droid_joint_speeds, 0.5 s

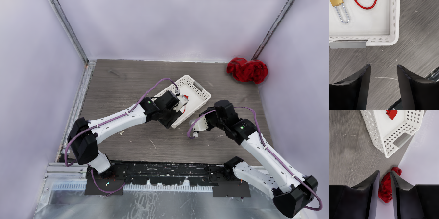R joints 30 52 46 -39 1 -89, 261 -194 185, 61 35 -71, 62 35 70, 21. L joints -54 92 76 -42 -4 -3, 231 5 143, 35 -38 -85, -76 -65 -2, 45. Camera -138 22 933, 48 0 -88, 1 -100 1

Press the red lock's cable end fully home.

[0.00, 0.00, 0.00, 0.00, 0.00, 0.00, 0.76, -0.04, -0.08, -0.06, -0.06, 0.03, 0.03, 0.48]
